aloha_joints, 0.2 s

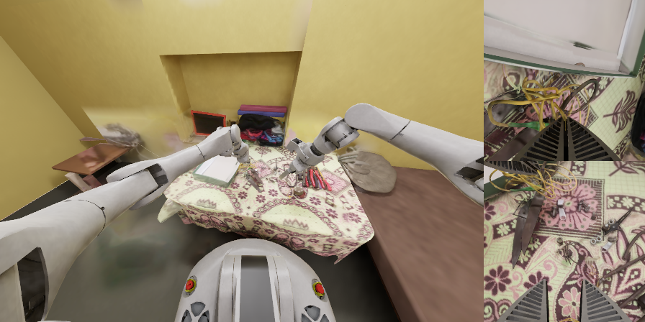R joints 10 -60 -56 -108 94 -74 -18, 555 -172 115, 35 26 -90, 61 -79 0, 40. L joints -6 26 65 -88 -159 -43 55, 697 14 91, 51 -26 -82, 85 -4 53, 1. Base. Camera 46 26 617, 78 3 -62, 2 -100 -2
[-0.107, 0.461, 1.128, -1.527, -2.779, -0.753, 0.958, 0.01, 0.166, -1.046, -0.978, -1.884, 1.647, -1.299, -0.318, 0.34, 0.000, 0.000, 0.000]

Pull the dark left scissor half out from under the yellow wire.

[-0.140, 0.469, 1.123, -1.557, -2.779, -0.778, 0.995, 0.00, 0.168, -1.046, -0.968, -1.886, 1.647, -1.299, -0.318, 0.33, 0.000, 0.000, 0.000]
